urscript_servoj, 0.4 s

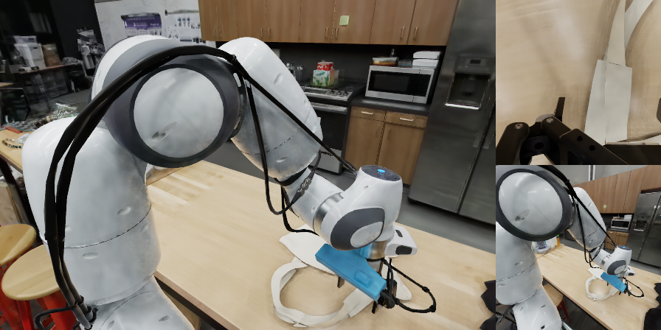R joints -13 0 -17 -145 2 146 -13, 398 -229 22, 0 0 -100, 32 95 0, 88. Camera -125 -284 617, 75 50 -44, 54 -84 -4
servoj([-0.2189, -0.0061, -0.3037, -2.5348, 0.0283, 2.5521, -0.2279])
rq_move(1)

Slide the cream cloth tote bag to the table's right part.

servoj([-0.2332, -0.2395, -0.2947, -2.4775, -0.0708, 2.2654, -0.1600])
